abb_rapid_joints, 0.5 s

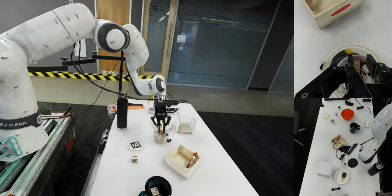R joints 22 60 7 -82 -43 121 -37, 615 195 94, 5 -53 -85, -100 -6 -2, 28. Camera 348 -519 615, 19 90 -38, 98 -16 10
MoveAbsJ [21.6,59.6,6.6,-82.1,-42.9,121.1,-37.5], vmax, fine, tool0;
g_MoveTo 27.9;

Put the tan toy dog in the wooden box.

MoveAbsJ [21.9,63.1,6.6,-78.5,-42.9,121.2,-37.8], vmax, fine, tool0;
g_MoveTo 27.6;
